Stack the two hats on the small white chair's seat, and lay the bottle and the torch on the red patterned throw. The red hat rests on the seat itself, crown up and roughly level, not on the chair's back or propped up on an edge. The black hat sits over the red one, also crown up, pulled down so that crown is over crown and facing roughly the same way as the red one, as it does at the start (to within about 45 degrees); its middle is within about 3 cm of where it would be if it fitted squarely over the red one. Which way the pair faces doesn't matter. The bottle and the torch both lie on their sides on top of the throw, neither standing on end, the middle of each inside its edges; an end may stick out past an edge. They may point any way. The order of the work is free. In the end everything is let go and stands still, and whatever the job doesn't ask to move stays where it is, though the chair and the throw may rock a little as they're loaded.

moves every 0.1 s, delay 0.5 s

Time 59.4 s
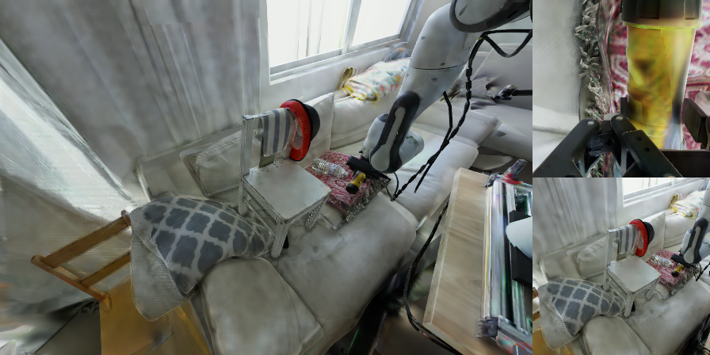C543 R607664411505599516430492571052e609500361

R492501517503497502490
R492501517503497502490
R492500517503497502490
R492500517503497502490
R493500516503498502490
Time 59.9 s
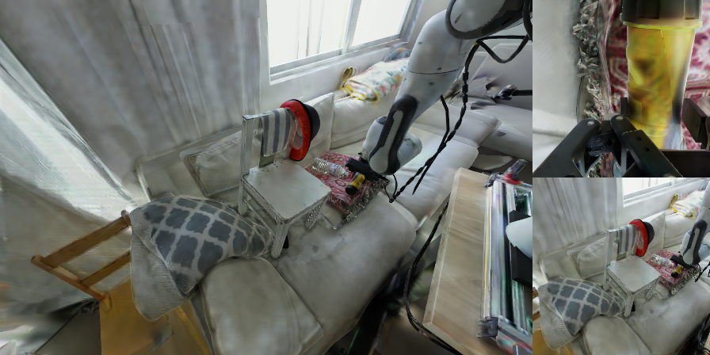C543 R607665411505599516430492571052e610502362

R495501513502498502490
R496501509
R498501504
hold
hold
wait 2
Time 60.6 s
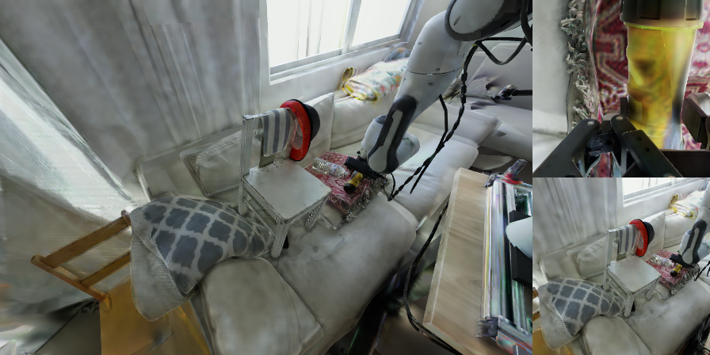C543 R605665415503598518428490569052e610503362

hold
hold
R500500499500500500514
R500500499500500500514
R500500499500500500514
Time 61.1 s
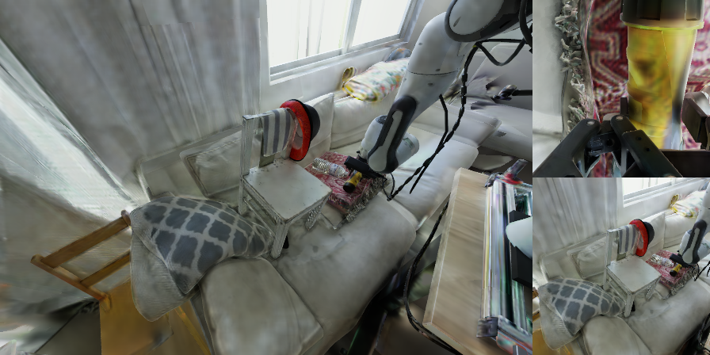C543 R605666416502598518428489569052e611503363

R501500497499501500508
R502500495
R503500495
R503500496
R503499496
